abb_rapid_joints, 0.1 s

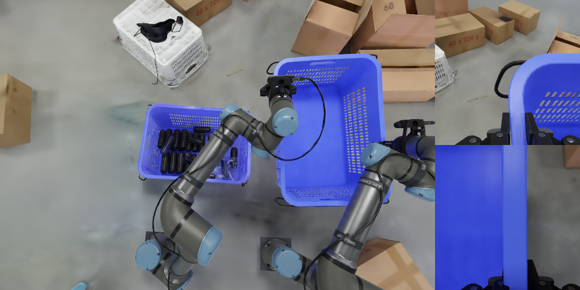R joints -114 -93 -76 -86 100 -29, 483 -621 628, 33 4 -94, 9 -100 -1, 18. L joints -124 -123 -48 -51 114 -30, 702 -206 691, 81 -7 -58, 3 -99 16, 18. Camera 194 1 1549, 27 2 -96, 4 -100 -1
T_ROB_R: MoveAbsJ [-114.5,-92.5,-76.3,-86.0,100.2,-28.7], vmax, fine, tool0;
T_ROB_R: g_MoveTo 17.5;
T_ROB_L: MoveAbsJ [-124.0,-122.9,-47.7,-50.7,113.6,-30.2], vmax, fine, tool0;
T_ROB_L: g_MoveTo 18.1;

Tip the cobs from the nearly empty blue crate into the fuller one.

T_ROB_R: MoveAbsJ [-115.6,-95.4,-79.6,-81.5,99.5,-29.4], vmax, fine, tool0;
T_ROB_R: g_MoveTo 0.0;
T_ROB_L: MoveAbsJ [-124.7,-126.8,-48.9,-47.3,112.4,-31.2], vmax, fine, tool0;
T_ROB_L: g_MoveTo 0.3;
